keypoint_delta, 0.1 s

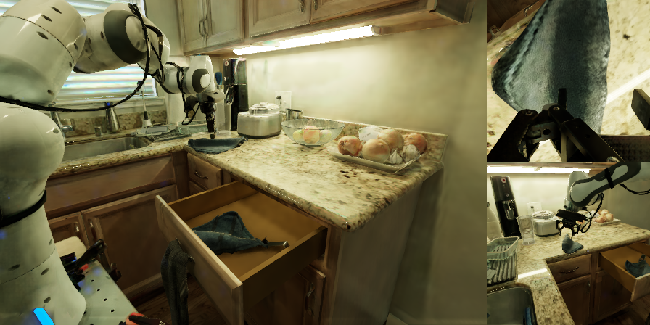R -151 246 1099, 6 97 24, -12 -23 97, 67. Camera 318, -1 34 94, 100 2 0

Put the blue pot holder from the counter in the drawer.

R504535510504499510504498500
